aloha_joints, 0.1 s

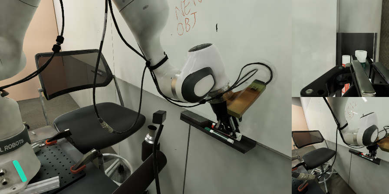R joints -44 36 6 -111 -23 177 -94, 598 -427 58, 39 -29 -87, -88 16 -45, 18. Camera -7 -585 395, 66 67 -35, 71 -70 0
[-0.765, 0.632, 0.109, -1.932, -0.398, 3.082, -1.644, 0.20]

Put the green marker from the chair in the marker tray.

[-0.800, 0.683, 0.137, -1.845, -0.391, 3.048, -1.676, 0.00]
